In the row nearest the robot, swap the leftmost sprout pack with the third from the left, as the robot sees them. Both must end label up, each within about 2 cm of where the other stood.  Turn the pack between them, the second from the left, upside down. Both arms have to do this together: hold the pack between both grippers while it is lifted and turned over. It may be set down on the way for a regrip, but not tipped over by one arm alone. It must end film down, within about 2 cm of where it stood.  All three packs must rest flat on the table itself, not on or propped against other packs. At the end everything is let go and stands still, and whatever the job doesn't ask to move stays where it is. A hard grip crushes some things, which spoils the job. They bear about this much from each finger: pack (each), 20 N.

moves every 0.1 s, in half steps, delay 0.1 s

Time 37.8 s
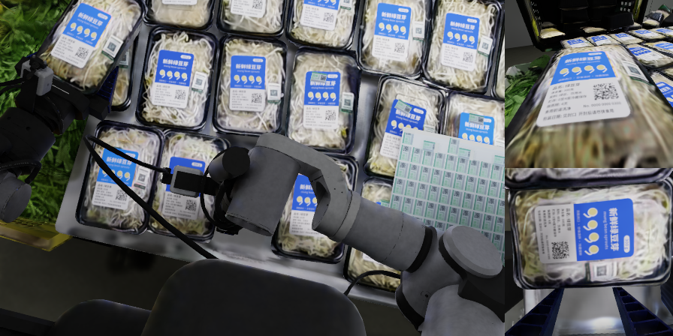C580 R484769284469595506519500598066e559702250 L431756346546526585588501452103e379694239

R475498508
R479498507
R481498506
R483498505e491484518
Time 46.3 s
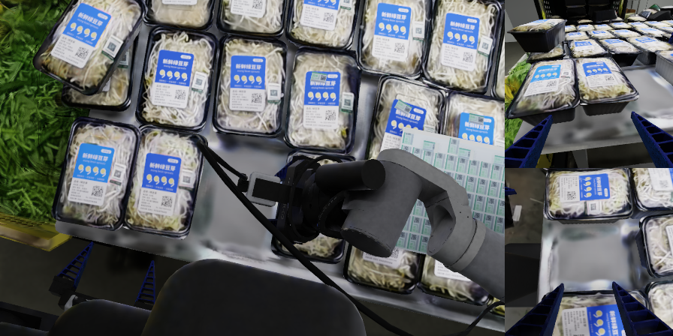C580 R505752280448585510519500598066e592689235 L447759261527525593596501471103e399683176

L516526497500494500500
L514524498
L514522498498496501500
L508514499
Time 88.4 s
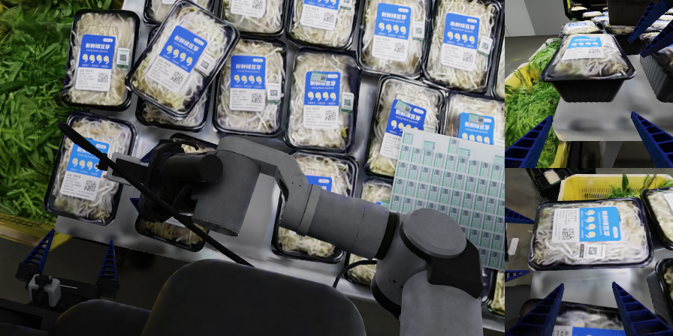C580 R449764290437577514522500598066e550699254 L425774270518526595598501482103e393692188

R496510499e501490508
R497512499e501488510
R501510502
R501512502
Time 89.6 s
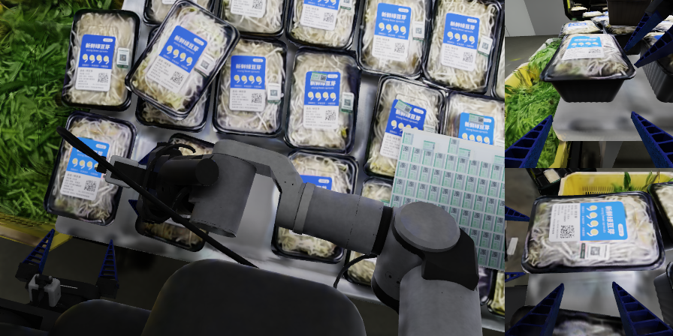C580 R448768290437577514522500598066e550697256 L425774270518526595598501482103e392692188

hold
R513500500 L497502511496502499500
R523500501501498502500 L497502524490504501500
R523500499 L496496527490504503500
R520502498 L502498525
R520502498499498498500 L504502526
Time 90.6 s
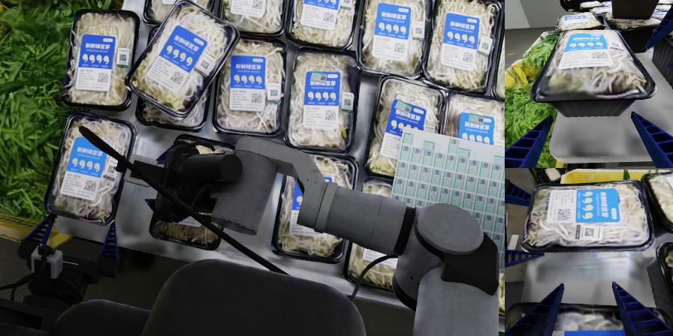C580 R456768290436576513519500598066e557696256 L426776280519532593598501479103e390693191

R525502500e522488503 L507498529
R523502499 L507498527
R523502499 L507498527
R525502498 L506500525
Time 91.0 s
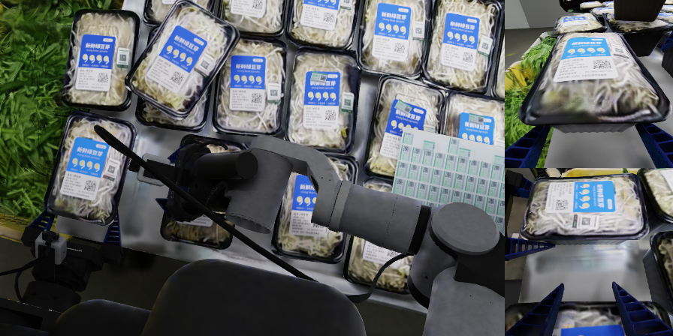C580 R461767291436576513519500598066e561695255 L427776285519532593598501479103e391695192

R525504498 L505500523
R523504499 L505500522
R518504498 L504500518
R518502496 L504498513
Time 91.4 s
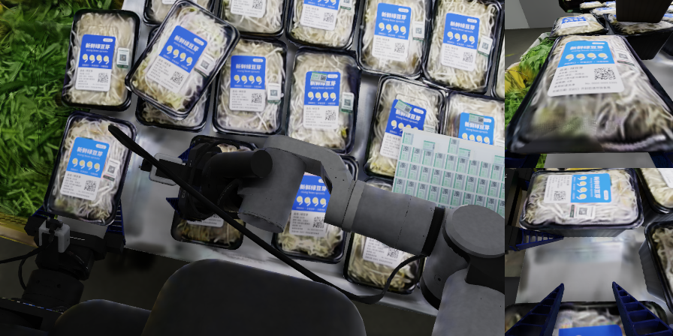C580 R465768291436576513519500598066e565694255 L428776289519532593598501479103e392697194

R516502497 L504498511
R516502499 L503498510
R515502500 L503500510
R515502500 L503500510
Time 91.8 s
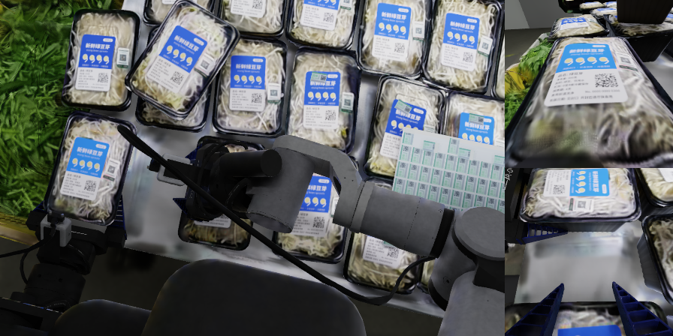C580 R468768291436576513519500598066e567693254 L428776291519532593598501479103e392697194

R512502498 L501500508
R508502499 L499500504
R508502498 L501500504
R510502499 L501500504
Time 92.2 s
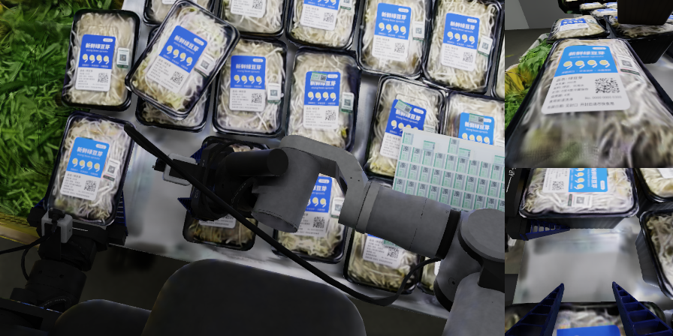C580 R469768291436576513519500598066e568693254 L428776292519532593598501479103e392698195

R512504498 L502500506
R512504498 L502500506
R512502498 L500500506
R510502497
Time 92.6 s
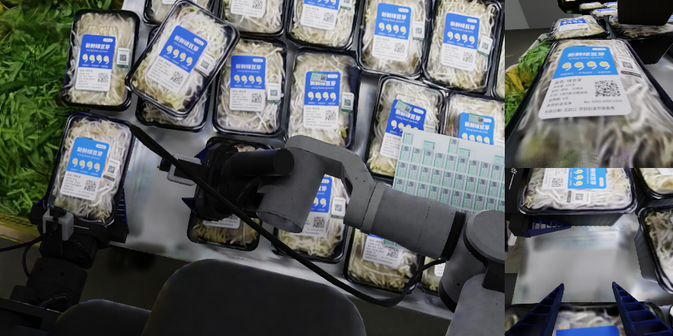C580 R471768291436576513519500598066e570693253 L429776293519532593598501479103e393699195

R510502497
R510502497
R511502496
R510502497
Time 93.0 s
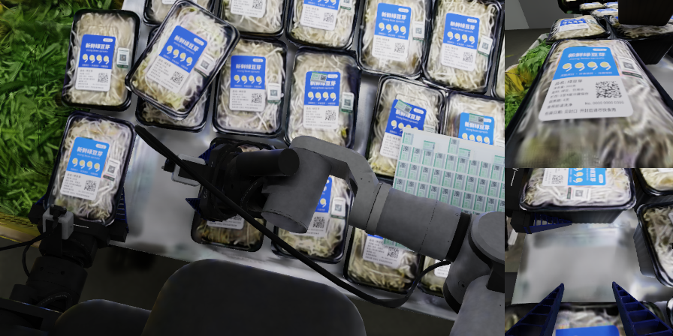C580 R473768291436576513519500598066e571692253 L429776294519532593598501479103e393699195

R505502496 L500500500500500500494
R501502497 L500500500500500500494
L500500500500500500489
L500500500500500500489
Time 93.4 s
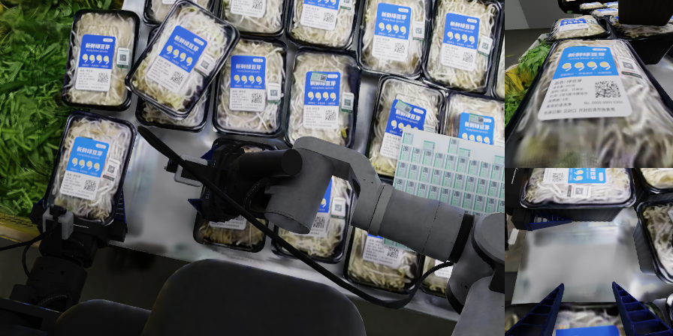C580 R473768291436576513519500598066e572692252 L429777294519532593598501479099e393699195

L500500500500500500494
L500500500500500500494
L500500500500500500494
L500500500500500500504
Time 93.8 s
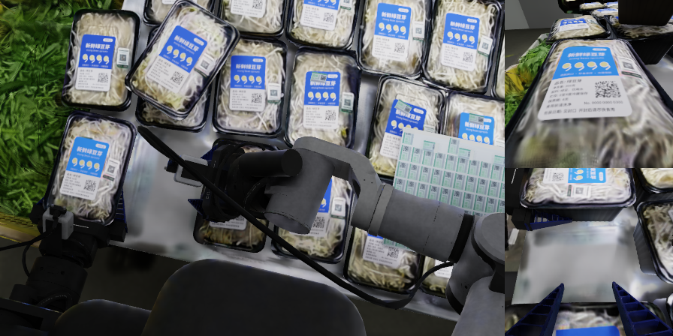C580 R473768291436576513519500598066e571692252 L429777294519532593598501479099e391698196

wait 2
R496500501 L498500488500508500500
R490496501 L497500476500516500500
R489494504 L495500470500520500500
R489492506 L497500478500516500500
R483490505501496502507 L500500485499524503500
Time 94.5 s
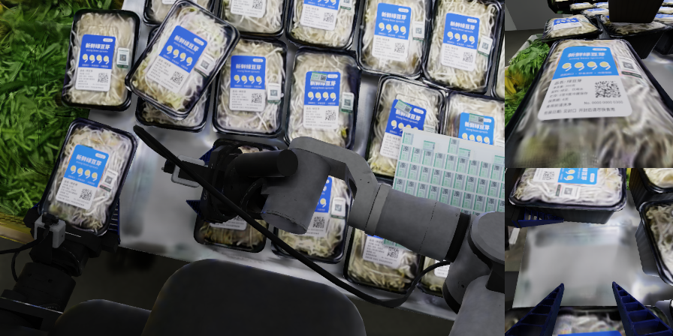C580 R472768290437577512519500598066e570693253 L427777289530532590595500469099e385694201

R477488505501496504507 L501500489496534501500
R474490504503494510512 L498502492497538503500
R473492502502492512508 L499502496499536503500
R484496503501494508505 L499502498499522503500
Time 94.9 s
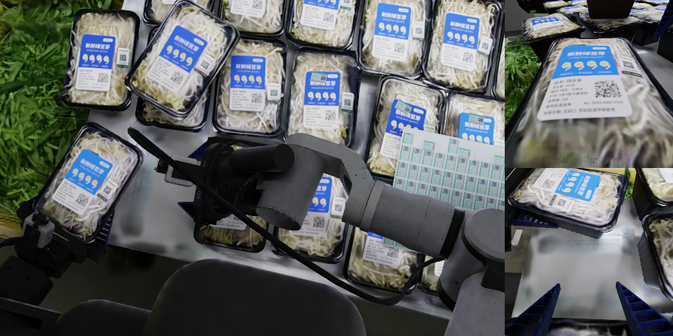C580 R468767290433574509514501599079e569693254 L427777287550534579584500446099e377689212

R484496503501494510509 L500500500499524503500
R483496499502492512508 L503500497498530501500
R485498500501494508500 L498500501499524503500
R486496502501496508508 L500502500499522503500
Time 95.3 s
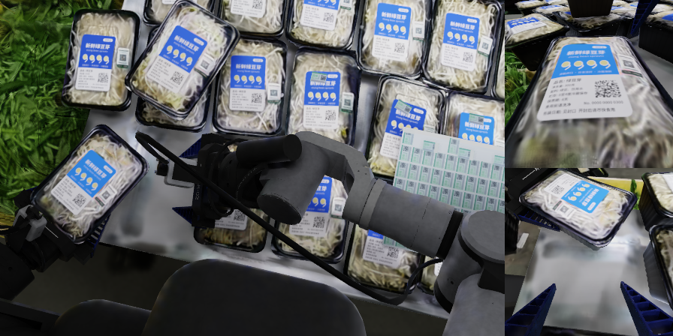C580 R466767289429570506509501600087e568694253 L427777288562536569574501433099e374686222

R484494503502494512508 L502500499498524501500
R485496500502494512505 L499500503501524502500
R486498502501496508508 L501500502501524502500
R486496502501496508508 L501500502499522503500
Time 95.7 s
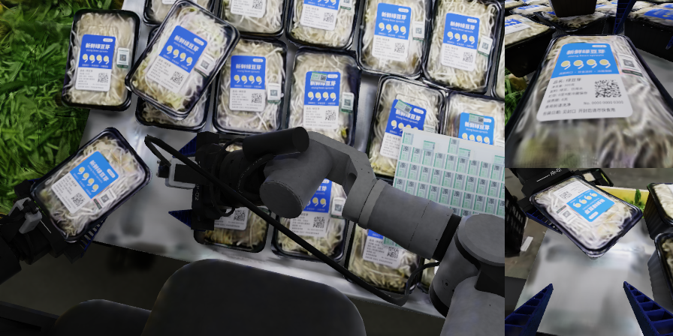C580 R463767289424565502504501600098e567696252 L427777288573537558562500421099e373685230

R486496502502494508500 L501500502499520503500
R489496504502496508500 L500500500498518501500
R490496503 L500500500499526503500
R497496503 L499502503499536504500
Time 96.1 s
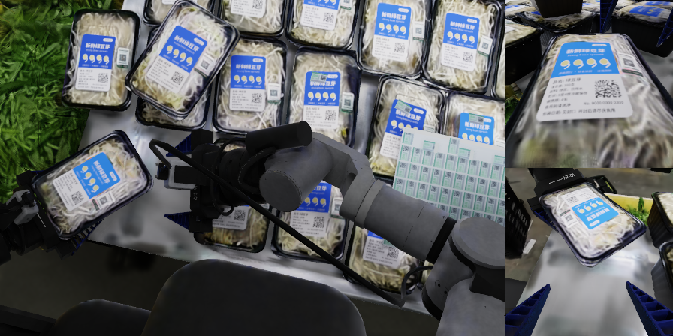C580 R462767288421562500500500600102e566697251 L427777288581539545549500413099e374684238

R497494503 L498502507501538504500
R495494506 L499502509501538504500
R497494505 L502502506499538504500
R497496505 L501502508499538504500
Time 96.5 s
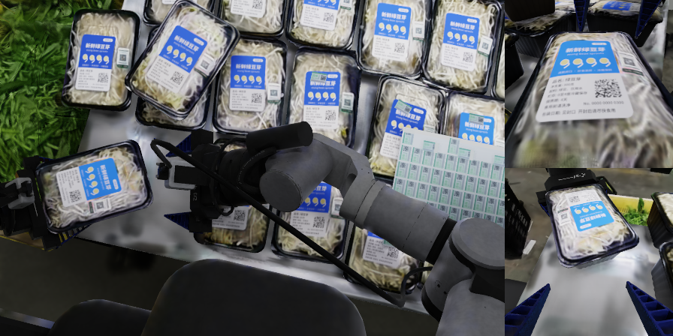C580 R462767289421562501501500600102e566697251 L427777289589541521522501403099e378687248

R499498503 L501502508499538504500
L501502510501538504500
L500500506501522502500
L499500504
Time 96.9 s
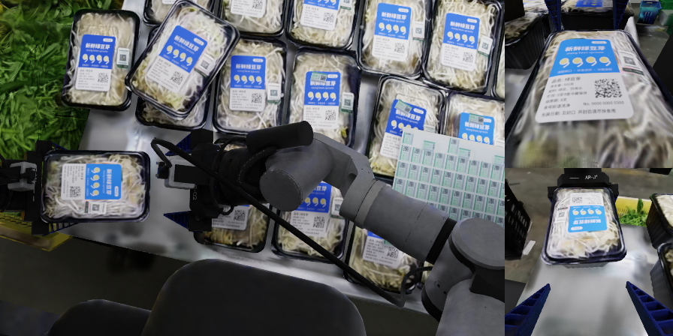C580 R462767289421561501501500600102e566697251 L428777290590543500499501400099e384691257

hold
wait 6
R491508497
R481516492
R470526491
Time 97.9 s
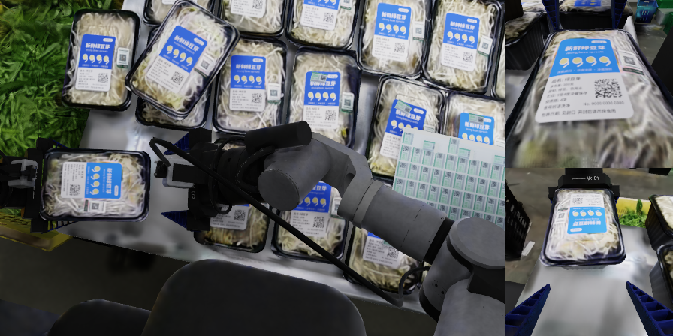C580 R459767289421561501501499600102e563698251 L428777290590543499499501400098e385692258

R465530494
R465528496
R472526496
R478522497
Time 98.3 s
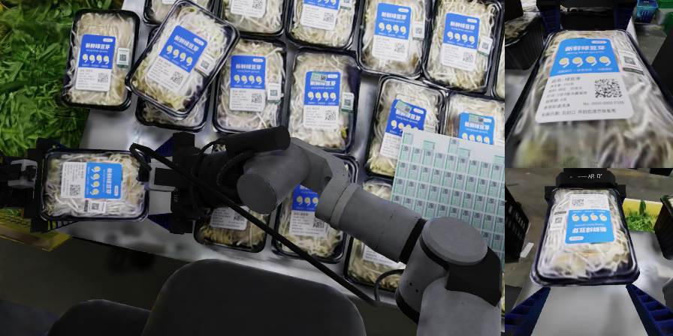C580 R452772289421561501501499600102e556701252 L428777290590543499499501400098e385692258

R482518497
R484516497
R488514495
R491512497
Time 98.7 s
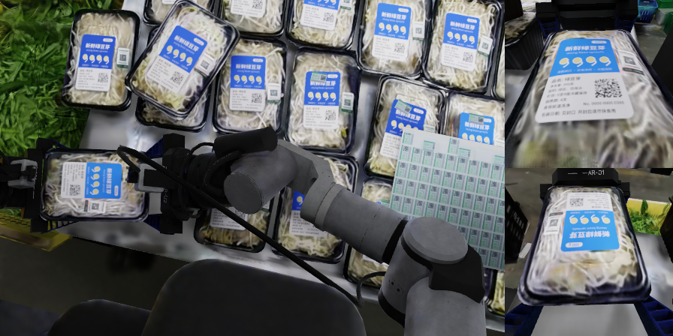C580 R448775289421561501501499600102e552702251 L428777290590543499499501400098e385692258

R492510496
R492510496
R491510497
R491510497
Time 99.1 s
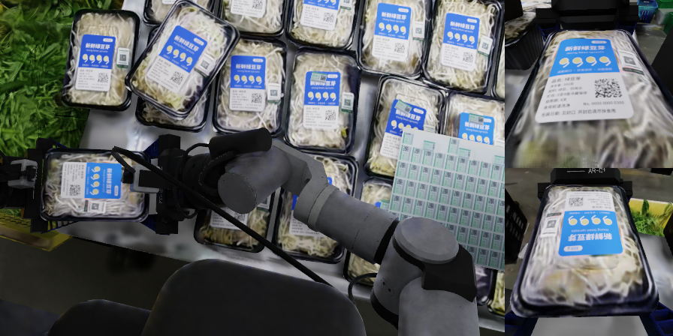C580 R446776289421561501501499600103e549702251 L428777290590543499499501400098e385692258

R497506497498498501495
R501504497498498501495e498494507
R502502499499500498490e501492508
R503502501501500497490
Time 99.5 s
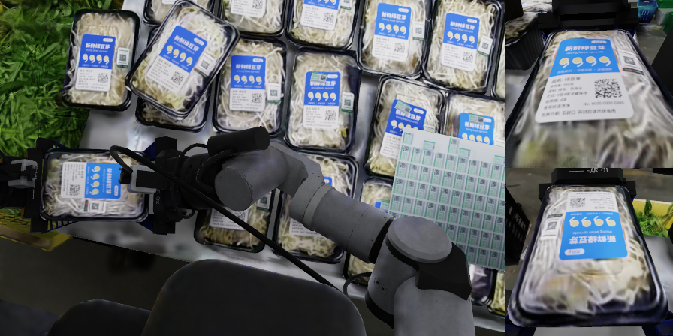C580 R445777288421561500500501600097e548702252 L427777290590543499499501400098e385692258

R504502501502500499490
R503502501500500500495
R503502501500500500495
R503502501500500500495
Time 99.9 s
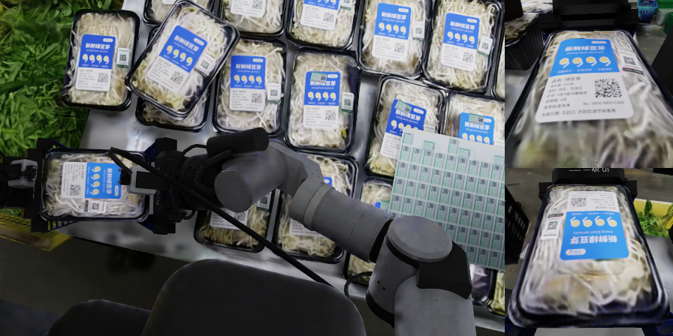C580 R445777288421561500500500600097e548702252 L428777290590543499499501400098e385692258

R503502501500500500505
hold
hold
R505470494494502508500 L508468493494500494500
R509440489488504516500 L517436488489502485500
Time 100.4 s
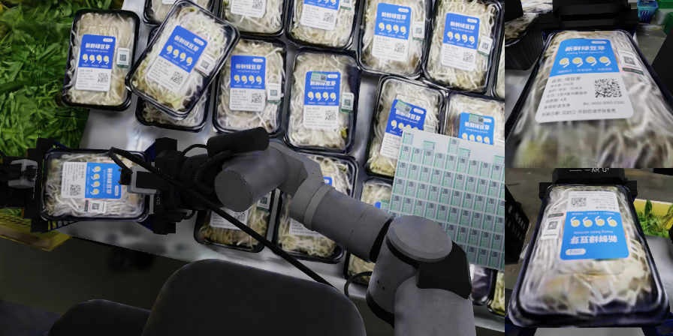C580 R446773287419558499501503600097e552702251 L429773289592540498499498400098e383689258

R508422485486504523500 L521420487485502480500
R507422483484504524500 L522420484485502480500
R515420481481506525500 L530420482481500481500
R521418479479506526500e544520459 L538418480477500480500
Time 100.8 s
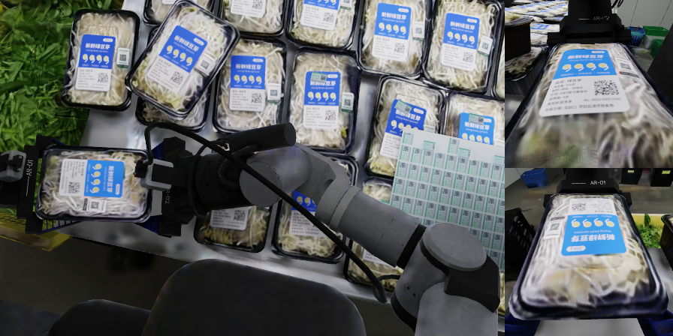C580 R449760284411546496503514599096e560703248 L433759286596528494497487401098e379682258

R528422476475508527500e543524451 L547420477472500479500
R532422475473508527500 L551422475471498480500
R538426473470508524500 L557426474469496481500
R538428473470508524500 L559430473469496481500
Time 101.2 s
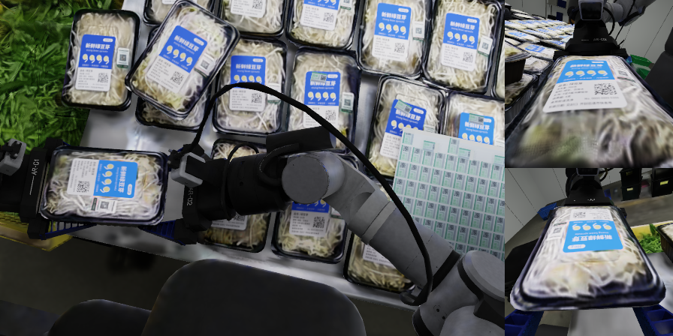C580 R457746279405530494504534594096e569706239 L442743282599514492497467406098e376675257

R540430473470510524500e529522438 L559432473469496482500
R540430475469510522500e524524431 L559434473467494483500
R539430477469512522500 L559434475465494484500
R537434478471512520500 L558436477466494486500
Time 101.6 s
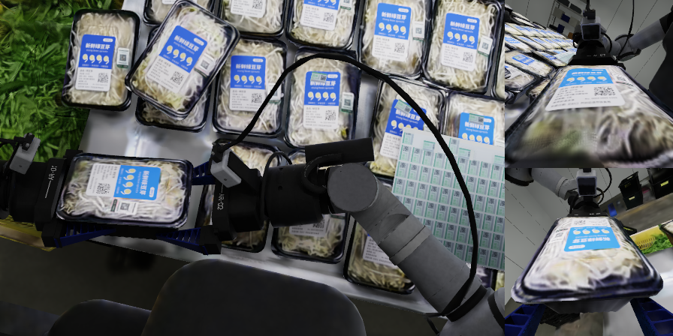C580 R467732274401513497505558582096e577708227 L454730277600501495497443418098e373669255

R534442476470512518500 L553440481466492486500
R531446478468512517500 L547446483464490486500e491488484
R526456481467510515500e515502455 L539456485463490489500
R522462483468508512500e511502461 L534462489465490490500
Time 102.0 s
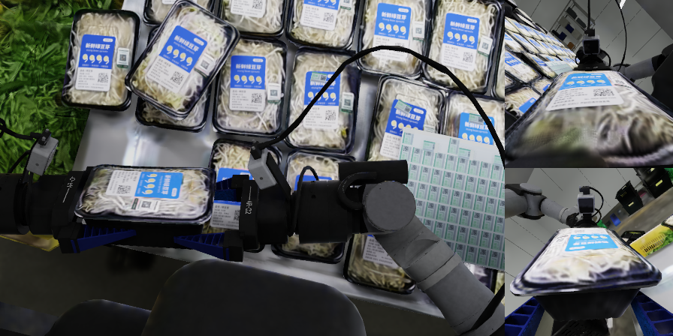C580 R474723271400503505505576565096e582707218 L463721274600493504497424435098e371665253

R519470486466506511500 L526472490464492493500
R513476488465504509500 L520478491464492493500
R506484492464502507500 L513486496465492494500
R500490494464500505500 L508494498463492495500
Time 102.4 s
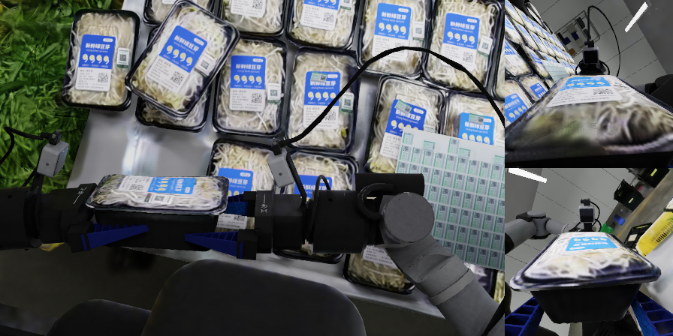C580 R477720269400500508504589545096e584707215 L466718274599492511498412453098e371664252

R496494495464498505500 L504496499461492498500
R498496494466498505500 L504498499462492499500
R498496494465498503500 L504498499462494499500
R498496494463498503500 L502498499462494499500
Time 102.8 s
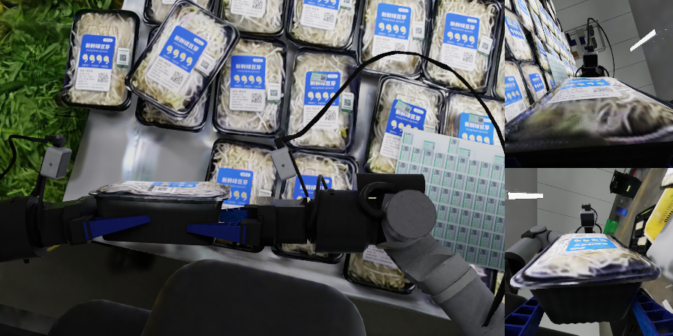C580 R477719269400500508502598520095e585706216 L466718273598496518500402480098e370662251

R499496496464498505500 L502498499463496501500
R499498496464498505500 L502498499463496501500
R501498497463498503500 L503498501465498501500
R501498496463500503500 L503498501463498501500
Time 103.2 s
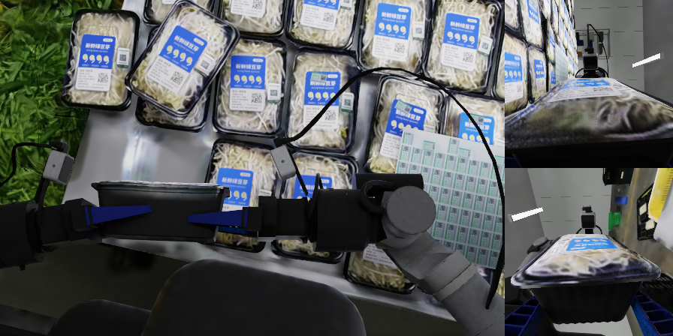C580 R477719269400500507499600492095e586705217 L466719273598503521502400508098e370658251

R501498497463500503500e499502498 L503498501463498501500
R499498496463498503500 L502498499463498501500
R499498498463500503500 L501498502463498503500
R499498498463500503500 L501498502463498503500
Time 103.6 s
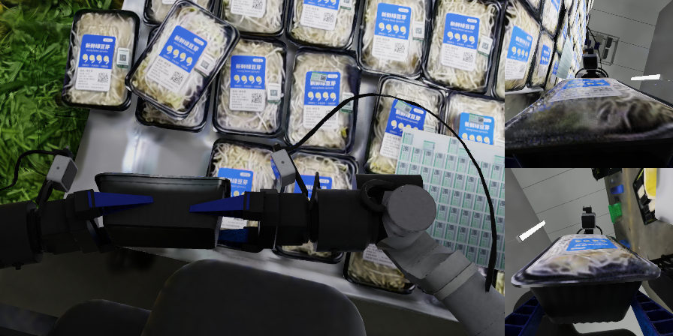C580 R477719269400500507497594465095e587704218 L466720273597511520504406535098e370654252

R499498496463498503500 L501500502465498501500
R499500496463498503500 L500500500465500501500
R499498496463500503500 L502500499463500503500
R499498498463500503500 L502498499463500503500
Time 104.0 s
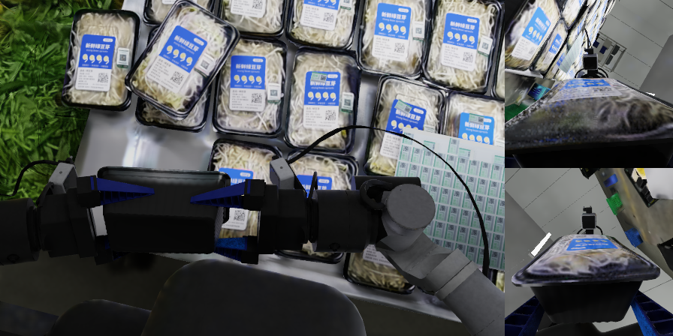C580 R477719269400500507495580440095e587703219 L466720273597518516505420560098e370651252

R499498496463498503500 L502498499465500501500
R499500496463498503500 L502500499465500501500
R499500496463500503500e499502496 L502498499465500503500
R497498497463500503500e499502496 L500498500465500503500
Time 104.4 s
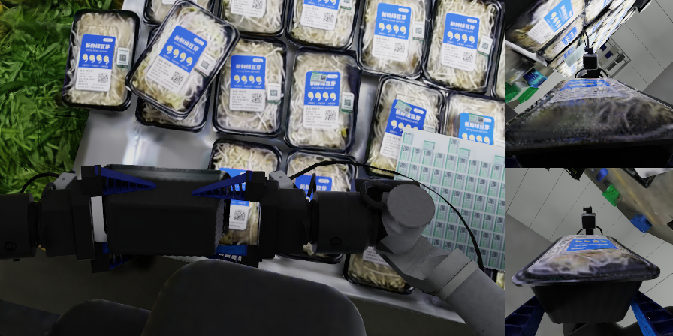C580 R478719269400500507495561421095e588702219 L466721272597524511506440579098e370648253

R497498497464500505500 L500498500465500503500
R499498498463500503500 L502498499463500501500
R499498498463500503500 L502498499465500501500
R499498496463500503500 L502498499465500503500
